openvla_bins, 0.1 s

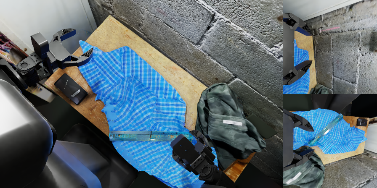R 150 168 790, -18 -21 96, 70 -71 -3, 74. L -196 -200 815, 71 -56 43, 68 71 -18, 94. Camera 947, 0 -25 -97

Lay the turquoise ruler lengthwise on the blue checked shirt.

123 128 134 120 129 107 182 128 128 128 128 128 128 255
